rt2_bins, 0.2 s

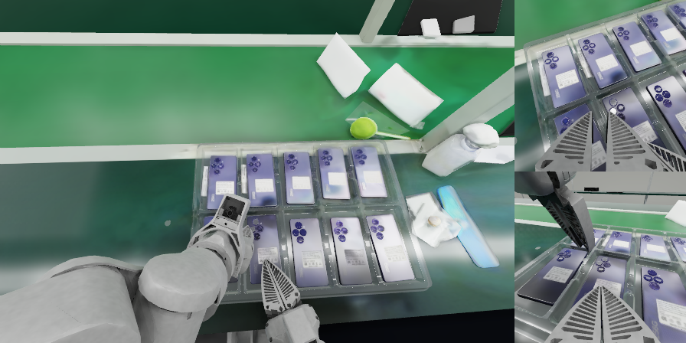R 477 -151 27, 82 25 -52, 29 -96 0, 0. L 561 -87 67, 37 -16 -91, -40 -92 0, 24. Camera 460 -100 611, 41 -6 -91, -6 -100 5

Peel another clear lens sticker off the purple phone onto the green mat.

0 128 128 128 128 128 128 255 128 127 126 128 127 130 201
